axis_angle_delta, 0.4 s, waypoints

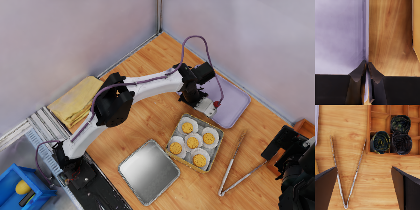R 468 -196 273, 82 -7 -57, 5 -98 19, 86. L 516 148 31, 22 -32 -92, -98 -5 -21, 4. Camera 156 2 764, 31 30 -90, 71 -71 0

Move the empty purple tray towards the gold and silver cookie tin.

right position: 0.0 0.0 0.0; rotation: 0.03 -0.67 -0.74 0.1
left position: -0.2 -0.9 -1.2; rotation: -0.41 0.71 -0.58 4.5; gripper: 0.0
